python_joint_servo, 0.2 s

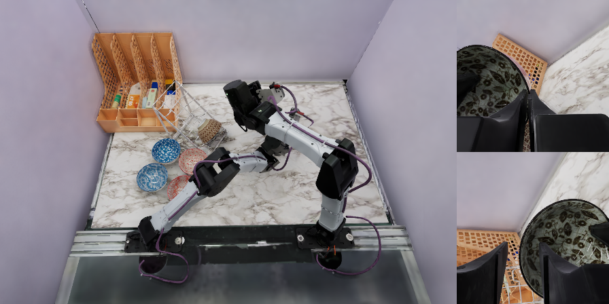R joints 44 108 100 -26 53 85, 456 -26 263, 90 -24 -36, -43 -47 -77, 39. L joints -58 149 110 70 -71 85, 443 -79 181, 96 25 16, 27 -50 -83, 5. Camera -172 45 941, 50 -1 -87, -2 -100 0
right.servo_j([0.774, 1.888, 1.743, -0.462, 0.933, 1.487])
right.gripper.move(0.039)
left.servo_j([-1.014, 2.609, 1.916, 1.223, -1.233, 1.491])
left.gripper.move(0.005)

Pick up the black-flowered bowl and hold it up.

right.servo_j([0.774, 1.882, 1.739, -0.462, 0.931, 1.488])
right.gripper.move(0.041)
left.gripper.move(0.000)
